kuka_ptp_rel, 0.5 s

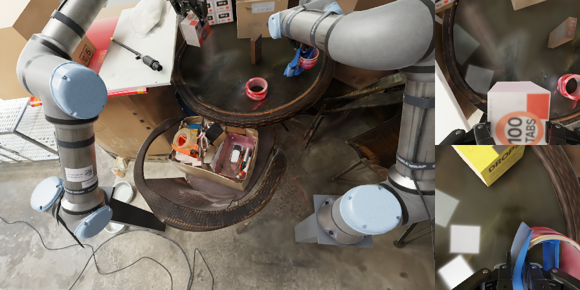R joints -71 -126 -82 -60 88 51, 716 -391 83, 5 -2 -100, -54 -84 -1, 18. L joints -114 -131 -39 -95 90 -3, 667 38 313, 8 -4 -100, -35 -93 1, 62. Camera -122 -203 848, 43 18 -89, 8 -98 -16

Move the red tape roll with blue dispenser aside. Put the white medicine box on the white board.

R: PTP_REL {A1 -1.47, A2 -1.82, A3 0.40, A4 1.99, A5 1.11, A6 -24.71}
R: GRIP(0.1)
L: PTP_REL {A1 8.86, A2 11.16, A3 -17.73, A4 6.55, A5 0.25, A6 -3.55}
L: GRIP(21.4)
